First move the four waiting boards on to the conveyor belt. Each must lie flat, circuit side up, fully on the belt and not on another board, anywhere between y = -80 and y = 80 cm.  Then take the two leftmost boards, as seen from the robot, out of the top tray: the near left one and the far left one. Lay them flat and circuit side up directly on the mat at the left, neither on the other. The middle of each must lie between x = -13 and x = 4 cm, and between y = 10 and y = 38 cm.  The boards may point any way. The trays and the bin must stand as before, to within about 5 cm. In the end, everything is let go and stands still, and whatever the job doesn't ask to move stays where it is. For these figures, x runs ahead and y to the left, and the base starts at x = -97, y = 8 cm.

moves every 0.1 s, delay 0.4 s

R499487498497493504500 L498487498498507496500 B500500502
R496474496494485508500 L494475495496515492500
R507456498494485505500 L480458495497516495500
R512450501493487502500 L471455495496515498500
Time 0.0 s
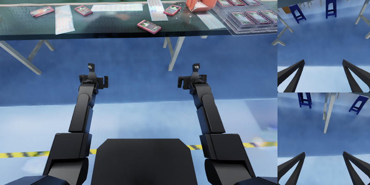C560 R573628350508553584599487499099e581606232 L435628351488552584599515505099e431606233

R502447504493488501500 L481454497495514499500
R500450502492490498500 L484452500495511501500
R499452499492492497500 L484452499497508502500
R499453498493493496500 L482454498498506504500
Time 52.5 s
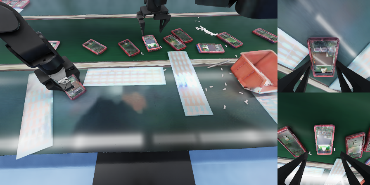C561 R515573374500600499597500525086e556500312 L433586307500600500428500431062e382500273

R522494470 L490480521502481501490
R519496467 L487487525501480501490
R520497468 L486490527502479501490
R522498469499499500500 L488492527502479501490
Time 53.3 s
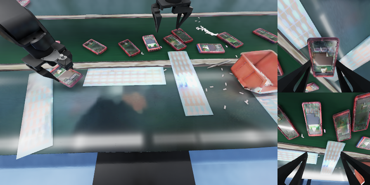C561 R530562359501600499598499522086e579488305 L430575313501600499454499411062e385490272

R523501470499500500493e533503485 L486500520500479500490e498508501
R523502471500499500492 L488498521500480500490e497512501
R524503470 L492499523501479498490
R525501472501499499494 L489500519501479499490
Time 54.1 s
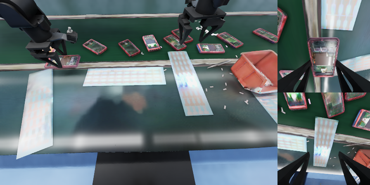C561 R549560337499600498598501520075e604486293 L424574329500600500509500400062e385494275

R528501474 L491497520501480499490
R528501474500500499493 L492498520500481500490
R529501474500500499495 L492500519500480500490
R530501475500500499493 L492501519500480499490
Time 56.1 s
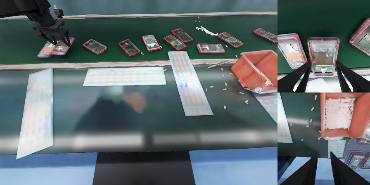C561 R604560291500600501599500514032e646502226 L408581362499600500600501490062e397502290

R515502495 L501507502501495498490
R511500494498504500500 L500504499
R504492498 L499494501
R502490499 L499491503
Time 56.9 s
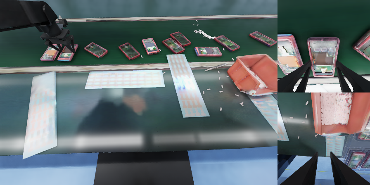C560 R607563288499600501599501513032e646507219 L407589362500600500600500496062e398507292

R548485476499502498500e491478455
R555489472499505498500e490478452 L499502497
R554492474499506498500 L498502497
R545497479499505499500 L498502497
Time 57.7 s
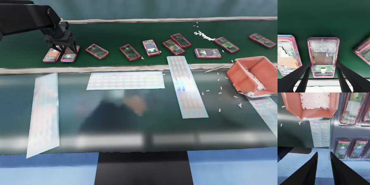C560 R628564277501600501599499513032e644506199 L409596364500600501600500501062e400513294

R523502488498504499500 L497499499
R520503490 L497499499
R523504487498502500500e494477501 L498499499
R520504488498503500500e494473504
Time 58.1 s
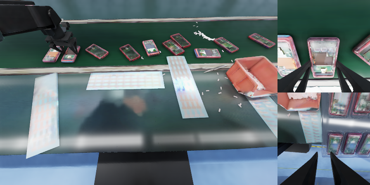C560 R640564271501600501599499513032e641500192 L410596364500600500600500500062e400513294

R517505487496502499500
R513505494
R512506493
R511507492498502499500e498485507
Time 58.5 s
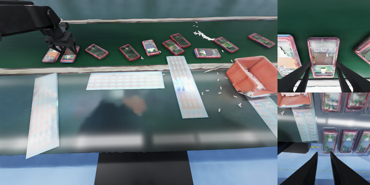C560 R648564267500600501599500511032e639496190 L409596364500600500600500500062e400513294

R511508491497502499500e497482509
R511507489495501499500
R510504494
R508504495
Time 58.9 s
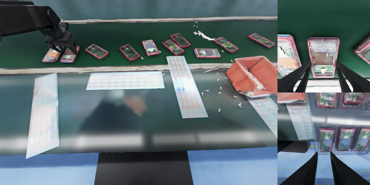C560 R651564266500600502599499511032e638493191 L409596364500600500600500500062e400513294

R506504495
R505504495e499492505
R504504495e499492505
R504503494
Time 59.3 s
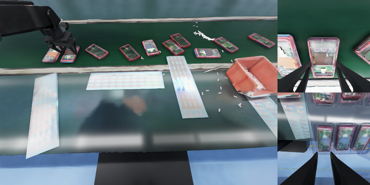C560 R653566264501600501599499511032e637489193 L409596364500600500600500500062e400513294

R503500499
hold
hold
hold
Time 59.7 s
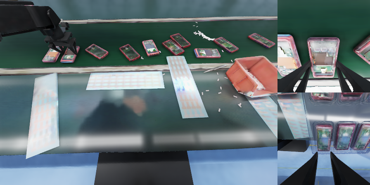C560 R654567263501600499599499510032e637487194 L409596364500600500600500500062e400513294

hold
hold
hold
L500499501500500500526
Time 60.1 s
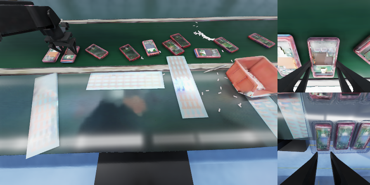C560 R655567263501600499600499510032e637487194 L409596364500600500600500500062e400513294

L500499501500500500526
L500499501500500500523
L500499501500500500506
hold
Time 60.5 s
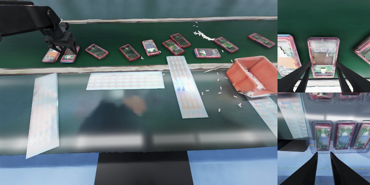C560 R655567262501600499600499510032e637487194 L409596364500600500600500500062e400513294

hold
hold
R499510501500501500500 L501492501
R499521503500502500500 L501485501
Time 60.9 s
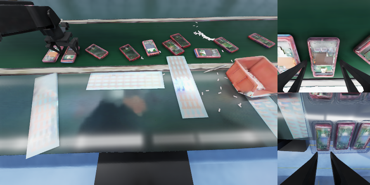C560 R655567262501600499600499510032e637487194 L409596364500600500600500500085e400513294

R498531501499503500500 L500478501
R495538503498502501500 L500470502
R494526502 L499467499
R495512500497498501500 L498468496
R500503500 L498478497
R500502500 L499482493
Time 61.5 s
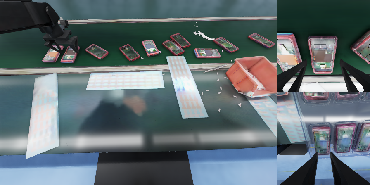C560 R656572264502600502600498505032e638488195 L409594363500600499600500500085e400512294

R500503500 L499485488
R499503500 L498482487
R499502501 L498486493
R498502501 L499492492
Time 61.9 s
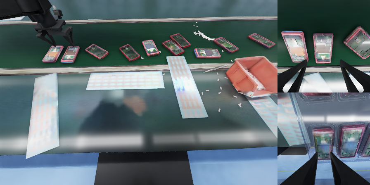C560 R655578264500600500600500504032e639489199 L409583363500600500600500500085e397505290

L500495490
L498494489
L497494490
L497495490
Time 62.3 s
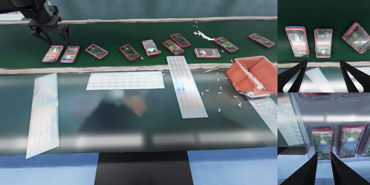C560 R655578264501600500600499505032e639489199 L409579360501600500600499500085e394503287

L498495490
L497495490
L497496493
L497498496
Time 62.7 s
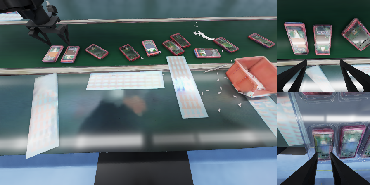C560 R655578264501600500600499505032e640490199 L410577357501600500600499500085e392502285

L497498498
L497498498
L497498498
L497498498
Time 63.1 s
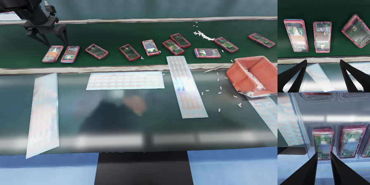C560 R655578264501600500600499505032e640490199 L410576354501600501600499500085e390501283

L498498498
L498499498
hold
hold
hold
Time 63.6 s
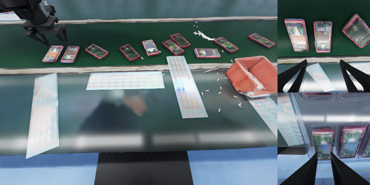C560 R655578264501600500600499505032e640490199 L409576354501600500600499500086e390501283

hold
R500502499
R500505499501499500500
R499505499
R499505499
R499506499501499500500
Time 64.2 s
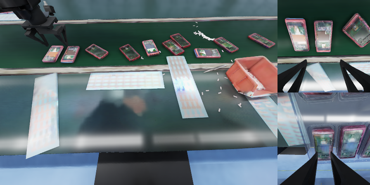C560 R655578264501600500600499505032e640490199 L409576354500600500600500500086e390501282

R499506499
R499505498
R499505500
R499506500
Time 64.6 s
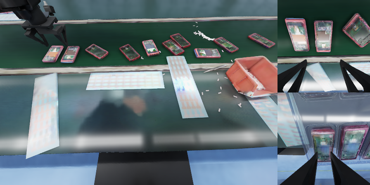C560 R655581264501600501600499506032e640490200 L409576354500600500600500500086e390501282

R499506500
R500506499
R501506499
R501506499
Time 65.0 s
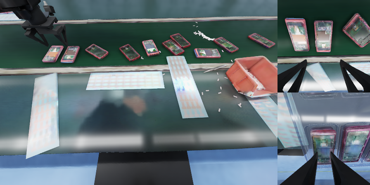C560 R654583263501600501600499506032e640490200 L409576354500600500600500500086e390501282

R501506499
R502506499
R500500500
R500500500500500500500
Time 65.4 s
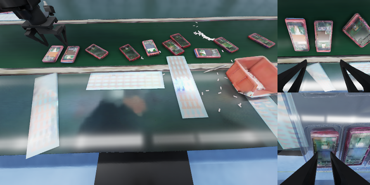C560 R654585264501600501600499507032e641491201 L409576354500600500600500500086e390501282

hold
hold
R500500500500500500509
R500501500500500500509
